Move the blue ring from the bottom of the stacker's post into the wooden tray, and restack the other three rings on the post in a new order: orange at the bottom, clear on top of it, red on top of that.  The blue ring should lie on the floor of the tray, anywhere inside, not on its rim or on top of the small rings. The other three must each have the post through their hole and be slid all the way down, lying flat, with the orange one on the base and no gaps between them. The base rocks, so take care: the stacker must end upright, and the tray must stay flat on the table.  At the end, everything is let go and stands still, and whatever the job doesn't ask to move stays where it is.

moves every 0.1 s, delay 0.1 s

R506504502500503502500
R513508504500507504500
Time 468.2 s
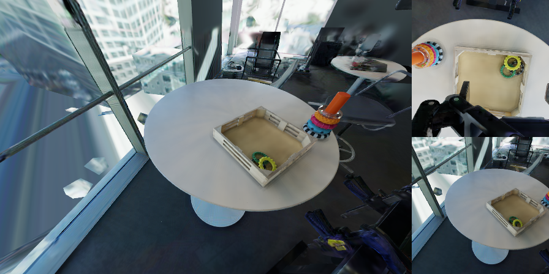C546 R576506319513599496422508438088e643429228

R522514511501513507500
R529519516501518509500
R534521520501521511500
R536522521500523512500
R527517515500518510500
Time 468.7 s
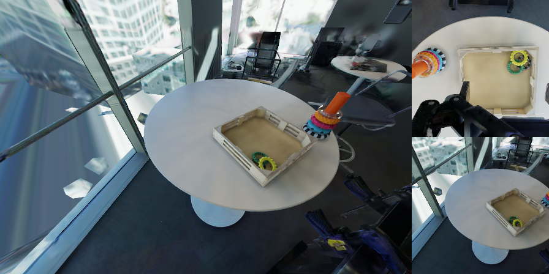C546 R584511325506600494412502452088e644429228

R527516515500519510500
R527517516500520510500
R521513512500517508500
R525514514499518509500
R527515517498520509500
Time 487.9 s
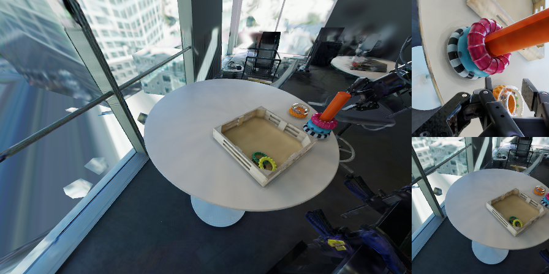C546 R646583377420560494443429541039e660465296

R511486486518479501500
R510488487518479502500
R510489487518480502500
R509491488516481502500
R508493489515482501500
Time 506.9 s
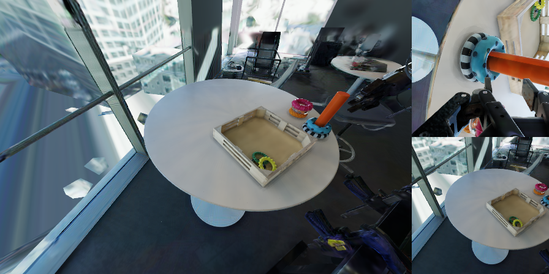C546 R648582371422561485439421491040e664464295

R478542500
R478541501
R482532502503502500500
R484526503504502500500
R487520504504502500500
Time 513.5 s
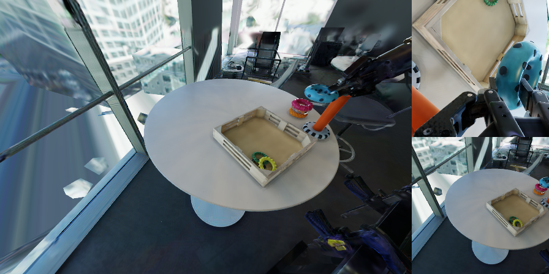C546 R606559359428569508432427507030e644436264

R466512504499509499490
R464514505499509499490
R462516508498509500490
R457520510498510500490
R463516510498507501490
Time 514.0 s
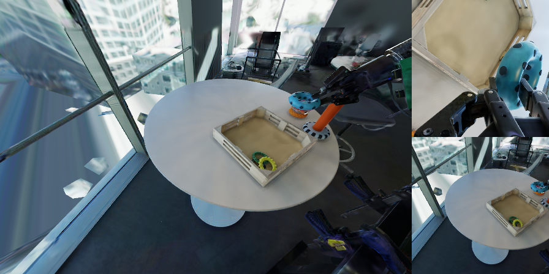C546 R595566358432571515430430515030e640436264

R461518510499507500490
R460519511499508500490
R455521513500509500490
R461516513500507501490
R459518513500507501490
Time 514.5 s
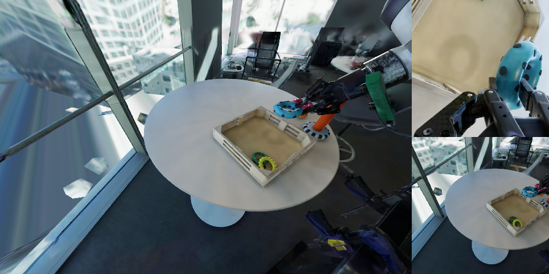C546 R582576355437575521429433524030e634439268

R459519513500507502490
R458520513501507502490
R459520513501506502490
R463519513500505502490
R467515515500505502490
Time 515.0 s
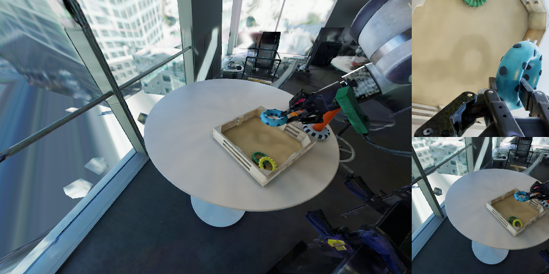C546 R573583354440576525430435529030e629443273

R474509517501504503490
R479508517501503503490
R483507515501502504490
R485507514501501504490
R485506514501501504490
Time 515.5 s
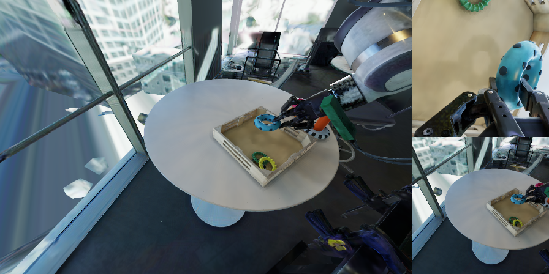C546 R569588353441577526430436532030e626446277

R485506514502501504490
R485505514502501504490
R485504514502501504490
R485502515501501504490
R484499516501501504490
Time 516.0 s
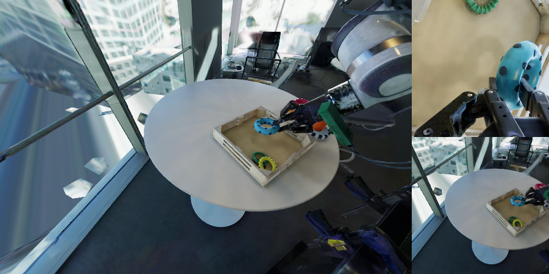C546 R570591352441577526430436532030e626447279

R484497517501501504490
R484496516501501504490
R485496516501501504490
R485496516501501504490
R487497513501501504490
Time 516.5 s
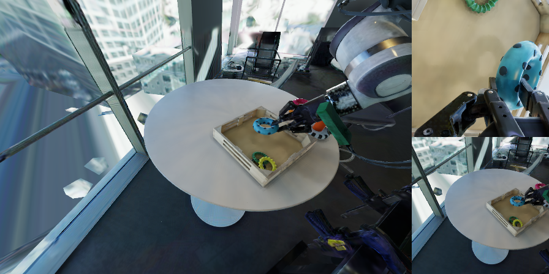C546 R568591354441576526430435531030e625448280

R489499509500501503490
R493500504
R496500500
R498499499
R500498498
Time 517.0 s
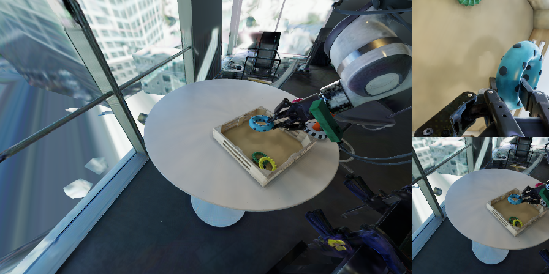C546 R565592356440575527432434531030e625450281

R501497499
R501498499
R502498499
R502498499
R502498499
R502498499
R502498499
R501498499
R501498498
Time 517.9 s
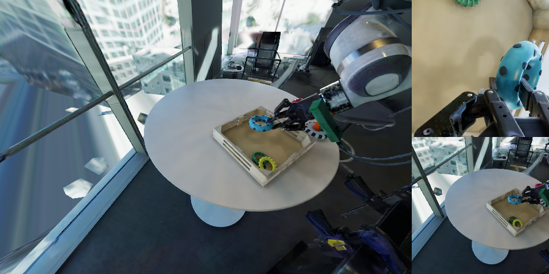C546 R565592357439575527432434532030e625450281

R501498498
R500498498
R501498498
R500499498
hold
hold
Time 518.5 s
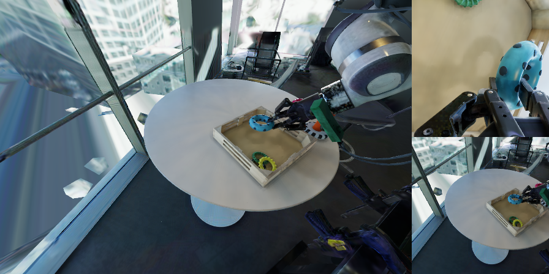C546 R566591356439575527432433532030e625449281

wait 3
R499511504
R498522507
R499532507
R500541508
R501542509
